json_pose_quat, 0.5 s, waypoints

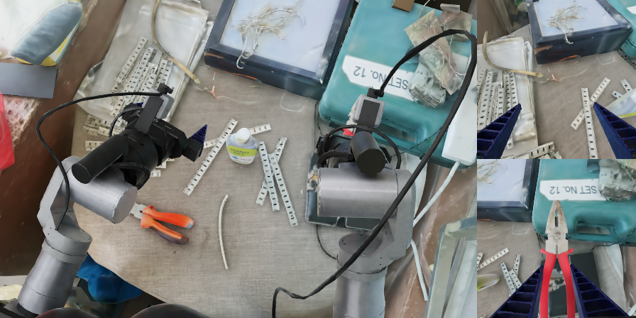R 494 -106 178, 57 8 -82, 14 -99 0, 39. L 434 221 123, 80 -12 -59, -14 -99 2, 103. Camera 182 -12 1037, 23 10 -97, 40 -92 0
{"right": {"position": [0.494, -0.106, 0.178], "rotation": [0.019, -0.951, -0.069, -0.300], "gripper": 0.039}, "left": {"position": [0.434, 0.221, 0.123], "rotation": [0.039, 0.890, -0.061, 0.450], "gripper": 0.103}}

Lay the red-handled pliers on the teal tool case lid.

{"right": {"position": [0.587, -0.105, 0.166], "rotation": [0.021, -0.951, -0.068, -0.300], "gripper": 0.000}}
